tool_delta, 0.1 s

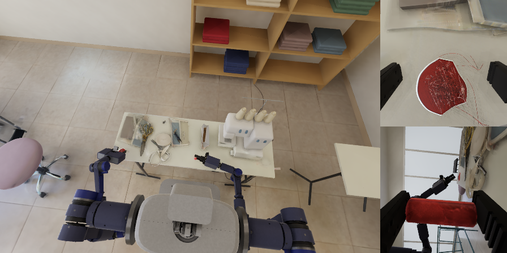R 67 1185 363, -94 1 35, 4 100 9, 47. L -470 1265 433, 19 76 62, 96 -1 -27, 68. Camera 1312, 2 90 44, 100 -2 0

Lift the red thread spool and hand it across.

R502501497507507503496 L500500500500500500499
